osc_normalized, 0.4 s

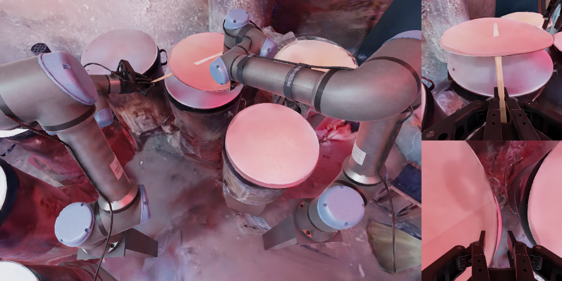R 549 -116 902, 0 1 -100, -88 -47 0, 36. L 590 200 882, 42 -76 -50, -88 -48 0, 7. Camera -145 7 1715, 47 -3 -88, -6 -100 0

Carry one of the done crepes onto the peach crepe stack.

[0.010, -0.009, -0.136, -0.009, -0.001, 0.003, 0.22, 0.000, 0.000, 0.000, 0.000, 0.000, 0.000, 0.99]
